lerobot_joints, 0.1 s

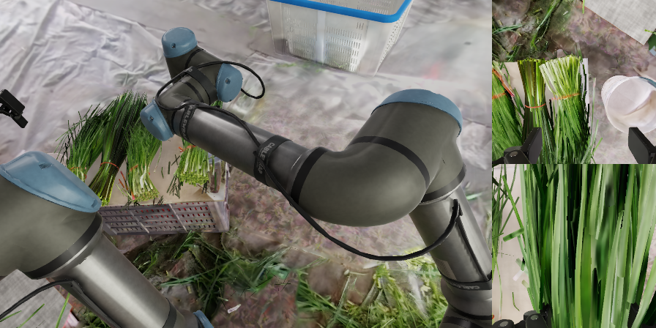R joints -46 -129 -57 -77 90 52, 661 152 395, 11 8 -99, -13 -99 -9, 69. L joints -52 -118 -48 -104 89 -133, 625 608 555, 0 1 -100, 16 99 1, 87. Camera 16 8 1046, 60 2 -80, -11 -99 -11
{"right_j1.pos": -46.0, "right_j2.pos": -128.5, "right_j3.pos": -57.2, "right_j4.pos": -76.8, "right_j5.pos": 90.2, "right_j6.pos": 51.6, "right_grip.pos": 78, "left_j1.pos": -52.1, "left_j2.pos": -118.4, "left_j3.pos": -47.8, "left_j4.pos": -103.6, "left_j5.pos": 88.6, "left_j6.pos": -133.4, "left_grip.pos": 100}

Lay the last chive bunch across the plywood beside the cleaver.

{"right_j1.pos": -43.1, "right_j2.pos": -137.1, "right_j3.pos": -43.5, "right_j4.pos": -82.0, "right_j5.pos": 90.4, "right_j6.pos": 53.4, "right_grip.pos": 33, "left_j1.pos": -52.1, "left_j2.pos": -118.4, "left_j3.pos": -47.8, "left_j4.pos": -103.6, "left_j5.pos": 88.6, "left_j6.pos": -133.4, "left_grip.pos": 100}
